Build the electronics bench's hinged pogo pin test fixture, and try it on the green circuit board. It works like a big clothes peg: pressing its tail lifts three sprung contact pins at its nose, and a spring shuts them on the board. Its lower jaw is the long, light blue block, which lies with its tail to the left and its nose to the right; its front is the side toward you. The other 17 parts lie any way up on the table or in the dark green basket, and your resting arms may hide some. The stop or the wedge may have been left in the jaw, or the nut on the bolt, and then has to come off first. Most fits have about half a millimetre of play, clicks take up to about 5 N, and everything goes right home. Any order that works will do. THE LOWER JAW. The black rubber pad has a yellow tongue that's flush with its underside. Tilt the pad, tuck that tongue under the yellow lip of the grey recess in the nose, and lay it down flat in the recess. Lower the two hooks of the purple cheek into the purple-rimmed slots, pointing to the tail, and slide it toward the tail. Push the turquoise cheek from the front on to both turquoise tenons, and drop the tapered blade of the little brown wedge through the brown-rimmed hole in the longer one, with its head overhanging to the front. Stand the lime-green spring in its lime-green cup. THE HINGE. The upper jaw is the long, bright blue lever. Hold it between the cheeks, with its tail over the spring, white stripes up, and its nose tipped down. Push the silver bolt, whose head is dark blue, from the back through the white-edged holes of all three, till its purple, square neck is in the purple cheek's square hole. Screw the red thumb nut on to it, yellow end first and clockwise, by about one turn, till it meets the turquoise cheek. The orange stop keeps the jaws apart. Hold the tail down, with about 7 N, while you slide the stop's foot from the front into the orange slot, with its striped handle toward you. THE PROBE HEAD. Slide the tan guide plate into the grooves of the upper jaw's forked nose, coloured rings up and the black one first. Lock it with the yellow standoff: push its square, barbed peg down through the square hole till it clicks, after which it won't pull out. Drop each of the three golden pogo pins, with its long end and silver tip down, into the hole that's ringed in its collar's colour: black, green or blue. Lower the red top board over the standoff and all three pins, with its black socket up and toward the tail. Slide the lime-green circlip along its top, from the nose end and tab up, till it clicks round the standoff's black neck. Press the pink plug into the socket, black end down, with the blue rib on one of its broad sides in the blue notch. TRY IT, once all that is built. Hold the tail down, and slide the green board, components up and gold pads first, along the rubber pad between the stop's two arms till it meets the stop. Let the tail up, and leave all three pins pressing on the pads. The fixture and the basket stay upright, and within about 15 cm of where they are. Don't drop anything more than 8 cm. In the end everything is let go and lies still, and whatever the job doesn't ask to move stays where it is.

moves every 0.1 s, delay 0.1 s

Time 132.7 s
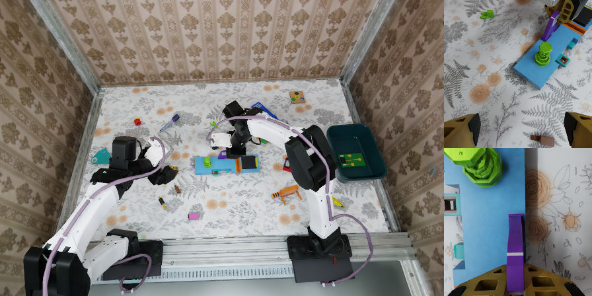C561 R494726367467594499496500600008 L445701347554567551569500427067

R485498500500499506500
R485497500500499506500
R485498500500499506500
R485498500500499506500
R490498500500499506500
R494499501500500506500
R491498501500499507500
R487498500500498508500
R490499497499500505500
R492500494498501502500
R488498496499499503500
R484497497500497504500
R482496498500496505500
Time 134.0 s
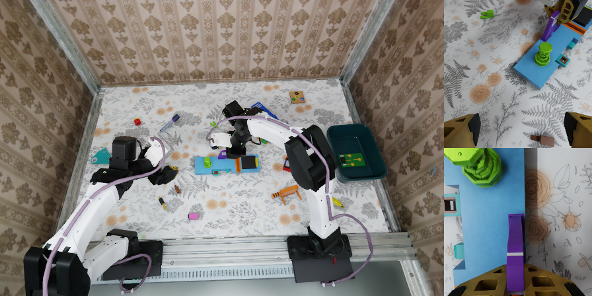C561 R494726367468595499497500600008 L445701347554567551569500427067

R484496500501496506500
R486496501501496506500
R484496501502497507500
R482496501501497507500
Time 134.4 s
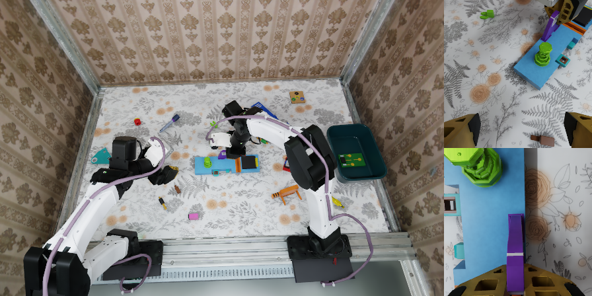C561 R494726367468595498497501600008 L445701347554567551569500427067

R481496500501497508500
R479496499501497508500
R479497499501497508500
R479496499501497508500
R479496499501498508500
R479496499501498508500
R479497499501497508500
R479496499501497508500
R479496499501497508500
R479496499501497508500
R479496499501497508500
R479496499501497508500
R479496499501497508500
R479497499501497508500
R486498500501498509500
R493499501501499509500
R488498500501498511500
R483497500501497512500
R488499495500499505500
R493501490499501500500
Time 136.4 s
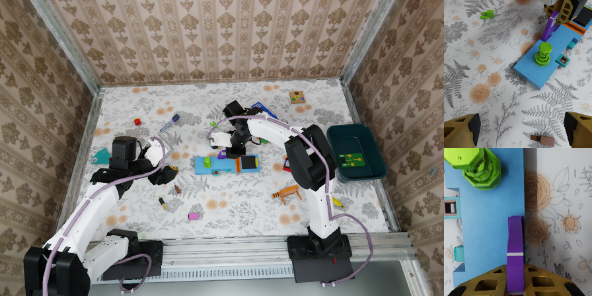C561 R494726367466594498497501600008 L445701347554567551569500428067

R486498493500498502500
R482496495501495504500
R478494496501494505500
R479494496500494506500
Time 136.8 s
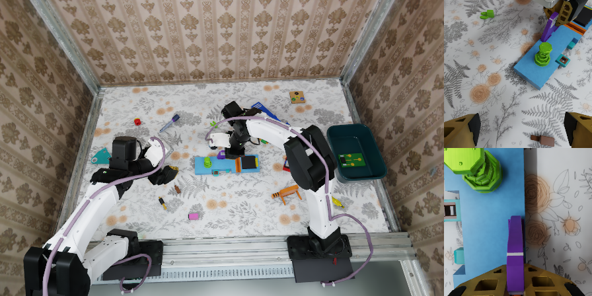C561 R493726367467594499497500600008 L445701347554567551569500428067

R482494498501494507500
R484495500502494508500
R486495502502494508500
R484495501502495508500
R482495501502496509500
R480495500501496509500
R478496498501497510500
R478496498501496510500
R479495498501496510500
R479496498501496510500
R479495498501496510500
R479496498501496510500
R479496498501496510500
R479496498501496510500
R479496498501496510500
R479496498501496510500
R479495498501496510500
R479496498501496510500
R479496498501496510500
R490496500501498505490
